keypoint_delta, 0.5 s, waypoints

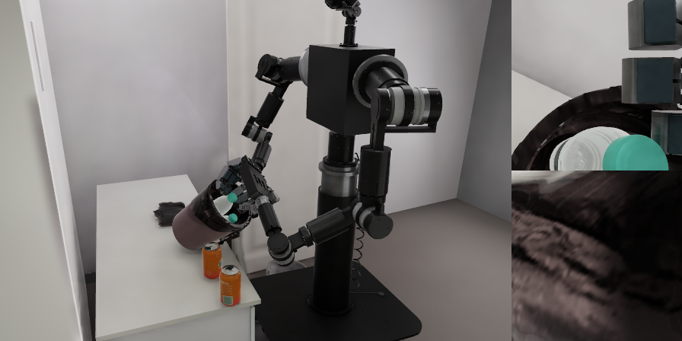R -48 684 1409, -74 63 -25, 40 71 58, 12, tips -114 -68 128, -102 -103 126, -66 -105 120, -46 -126 113. L -84 576 1310, -76 64 14, -58 -76 31, 19, tips -108 67 130, -106 109 127, -68 109 122, -46 128 114. Base. Camera 842, 0 34 94, 100 0 0

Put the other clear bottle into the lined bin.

R500498500501503502497497496t500500500i500500500m500500500r500500500 L482517511487484504513516493t500498501i497504507m487519509r488519509 B500500500
